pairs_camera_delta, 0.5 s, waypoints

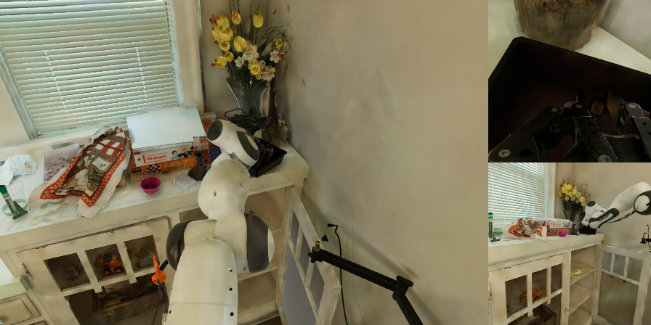R 89 -41 1242, 52 17 84, 82 17 -55, 29. Camera 718, 0 -82 -58

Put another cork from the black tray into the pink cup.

position x=+8 y=+10 z=+8 rotation rx=+1.0 ry=+1.2 rz=+1.0 grip=+1
